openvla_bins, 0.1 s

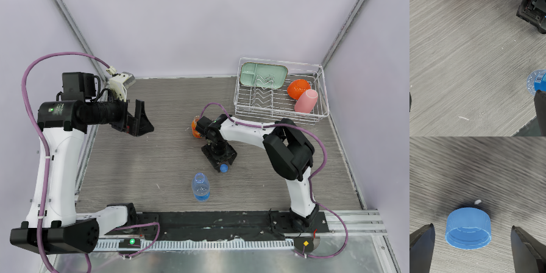R 77 120 888, 4 52 86, 85 -47 25, 54. L -198 -45 662, 57 -14 81, 80 31 -51, 87. Camera 852, -2 -50 -87

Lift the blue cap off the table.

128 128 128 128 128 128 158 128 128 128 128 128 128 255
